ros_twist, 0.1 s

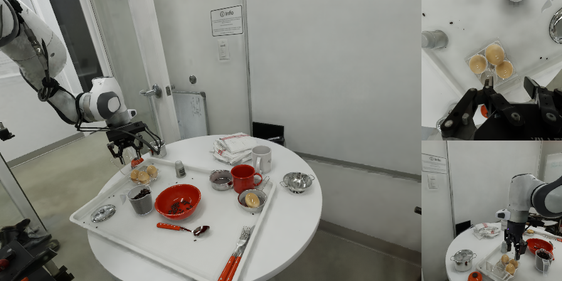R 616 258 129, 2 1 -100, -89 46 -2, 55. Camera 133 -521 583, 72 53 -44, 54 -83 -13

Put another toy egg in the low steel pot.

twist: {linear: {x: -0.004, y: 0.009, z: -0.023}, angular: {x: 0.00, y: 0.00, z: 0.00}}
gripper: {position: 0.056}
